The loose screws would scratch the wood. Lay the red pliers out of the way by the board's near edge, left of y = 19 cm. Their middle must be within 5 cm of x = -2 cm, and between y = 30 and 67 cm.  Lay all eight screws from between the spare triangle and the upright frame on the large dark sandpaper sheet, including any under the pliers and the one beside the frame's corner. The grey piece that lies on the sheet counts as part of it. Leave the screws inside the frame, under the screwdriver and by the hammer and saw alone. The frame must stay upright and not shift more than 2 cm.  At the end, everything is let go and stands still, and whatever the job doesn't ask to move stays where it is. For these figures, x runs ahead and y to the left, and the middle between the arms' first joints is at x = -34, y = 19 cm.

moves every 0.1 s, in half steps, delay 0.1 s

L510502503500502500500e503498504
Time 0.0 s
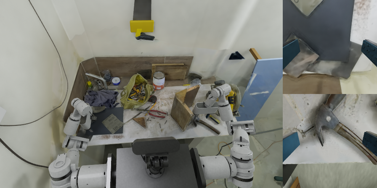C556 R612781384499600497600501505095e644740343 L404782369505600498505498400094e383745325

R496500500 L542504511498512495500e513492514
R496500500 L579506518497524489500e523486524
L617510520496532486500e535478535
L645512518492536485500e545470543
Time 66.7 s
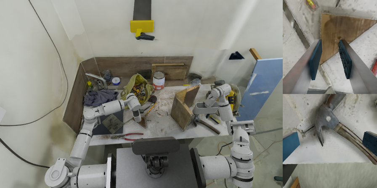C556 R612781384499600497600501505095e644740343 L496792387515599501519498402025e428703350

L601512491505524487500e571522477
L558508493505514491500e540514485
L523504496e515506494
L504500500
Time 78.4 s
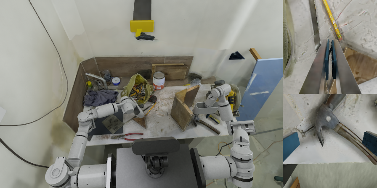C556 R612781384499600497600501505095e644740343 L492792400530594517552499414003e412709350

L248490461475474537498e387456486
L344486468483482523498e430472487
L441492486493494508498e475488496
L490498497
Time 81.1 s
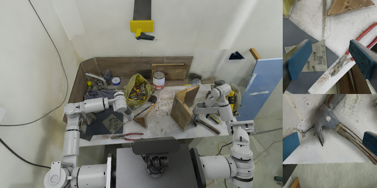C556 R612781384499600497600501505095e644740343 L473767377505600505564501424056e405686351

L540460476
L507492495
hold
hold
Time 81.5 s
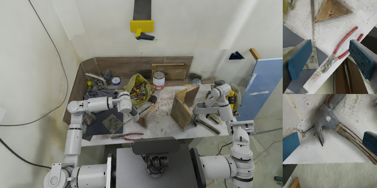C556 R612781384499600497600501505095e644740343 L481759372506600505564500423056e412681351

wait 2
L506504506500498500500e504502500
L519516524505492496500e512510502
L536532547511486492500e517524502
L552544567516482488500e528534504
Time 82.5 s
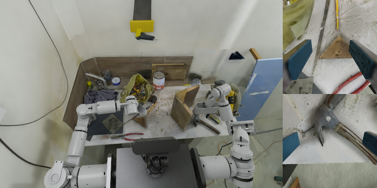C556 R612781384499600497600501505095e644740343 L498774395517595527578504437056e421692351

L596552579530492478500e551562489
L603548563529500477500e552564485
L608542540527506476500e549560481
L609534518524512477500e546556477
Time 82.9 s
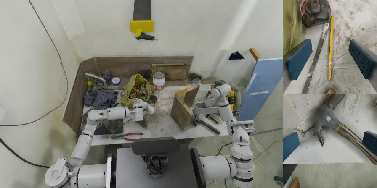C556 R612781384499600497600501505095e644740343 L520785412531582548581503442056e432705349

L608530497519516481500e546554475
L602526480516518484500e544548474
L593522467513520484500e536538476
L575518463508518489500e528530479
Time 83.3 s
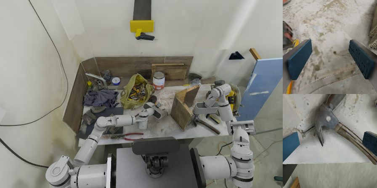C556 R612781384499600497600501505095e644740343 L543791411549569554574500433056e441716344

L554514468507514492500e520522484
L531508480503508495500e512512491
L511504492e506504497
hold
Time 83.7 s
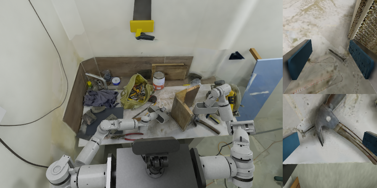C556 R612781384499600497600501505095e644740343 L552793406556564552569499427056e445720341

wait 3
L503512499
L504524497
L503522495
L502516496
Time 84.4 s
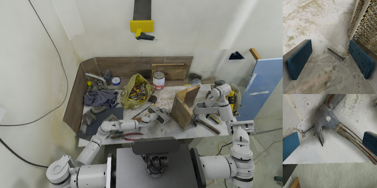C556 R612781384499600497600501505095e644740343 L553796406557564552568499427056e446722340

L500514500
L500510500
L500508500
L500506500
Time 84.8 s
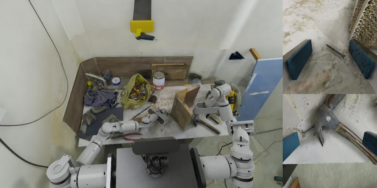C556 R612781384499600497600501505095e644740343 L553799405557564552568499427056e447724339

hold
L500502500500500500460
L500502500500500500460
L501500498500500500460
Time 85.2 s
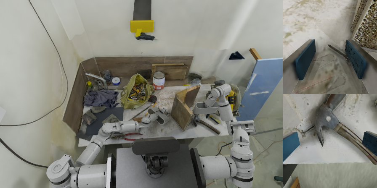C556 R612781384499600497600501505095e644740343 L552799406556563553569500427039e447724338

L498500499500500500469
L498500499498498499482
L500498500500498500495
hold
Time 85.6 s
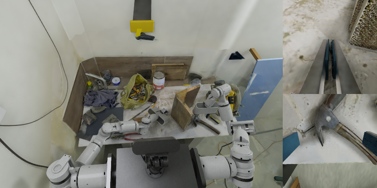C556 R612781384499600497600501505095e644740343 L553799406557563553568499427003e447724339

hold
hold
L493474496
L486448492
L458440484493486505498
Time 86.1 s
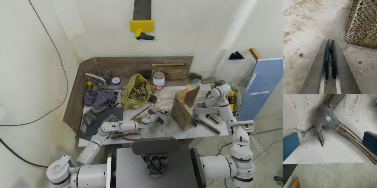C556 R612781384499600497600501505095e644740343 L552796404556564552568499427003e445722340

L432442474487472511498
L422438467485470515498
L417436464485470515498
L415436463486468513498
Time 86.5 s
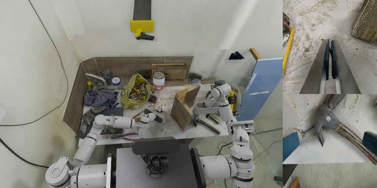C556 R612781384499600497600501505095e644740343 L538783398540573555581499442003e438710346

L416436461486468513498
L454464480492484507498
L490492497
hold
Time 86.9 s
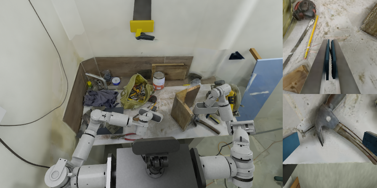C556 R612781384499600497600501505095e644740343 L525772392527580554590500456003e436701349

hold
hold
L477506508499496502499e489502503
L416520525494484506499e457508508
L341538541487468511499e418514512
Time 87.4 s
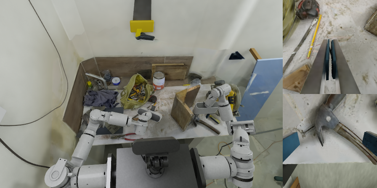C556 R612781384499600497600501505095e644740343 L523773393526580554590500457002e435701349

L286552538480458516499e390518511
L253556523477454517499e372520501
L250552499477454517499e366520491
L273544479479460518499e381518481
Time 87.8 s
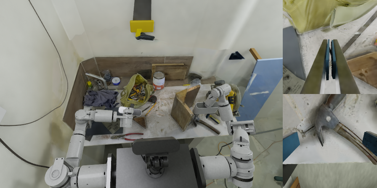C556 R612781384499600497600501505095e644740343 L480784400501588547598508484002e412705351

L320532471482468516499e405514478
L393518476489480508499e442508485
L460506490496492503499e477502492
L492500498
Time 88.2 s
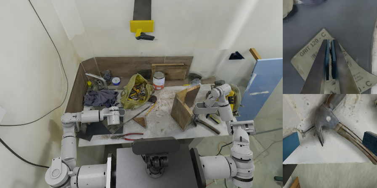C556 R612781384499600497600501505095e644740343 L441791395481593533598518506002e392708347

hold
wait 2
L500508500
L500516500
L500514500
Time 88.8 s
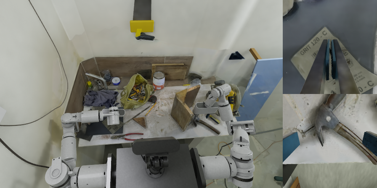C556 R612781384499600497600501505095e644740343 L441792394481593533598517507002e392708347

L500512500
L500508500500500500514
L500502500500500500513
L500500500500500500506
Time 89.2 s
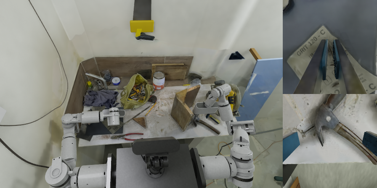C556 R612781384499600497600501505095e644740343 L441794394482593532598517506011e392709346

hold
hold
hold
L506474501500500500508
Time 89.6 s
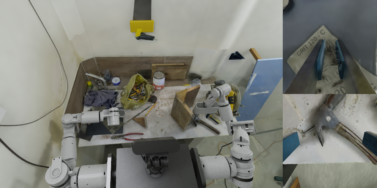C556 R612781384499600497600501505095e644740343 L441794394482593532598517506015e392709347

L513448500500500500508
L537432499500500500531
L558424498500502500528
L564424496500502500540
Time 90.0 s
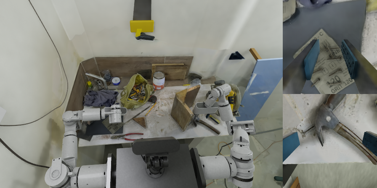C556 R612781384499600497600501505095e644740343 L446783394481593532598518506039e397703349

L565430494500500500540
L540462497500500500534
L509490500500500500521
L498500499500500500508
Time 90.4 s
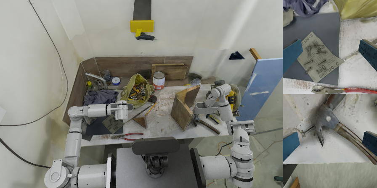C556 R612781384499600497600501505095e644740343 L457771393482593533598517506086e406696351

hold
hold
hold
hold
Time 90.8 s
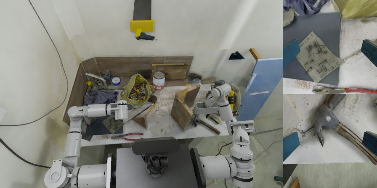C556 R612781384499600497600501505095e644740343 L457771393482593533598517506094e406696351

hold
hold
hold
hold
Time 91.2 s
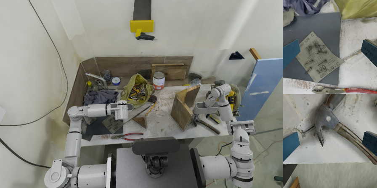C556 R612781384499600497600501505095e644740343 L457771393482593533598517506094e406696351

hold
hold
hold
hold
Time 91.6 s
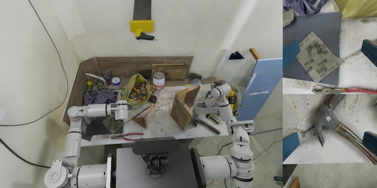C556 R612781384499600497600501505095e644740343 L457771393482593533598517506094e406696351

hold
hold
hold
hold
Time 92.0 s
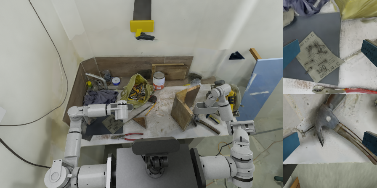C556 R612781384499600497600501505095e644740343 L457771393482593533598517506094e406696351

done
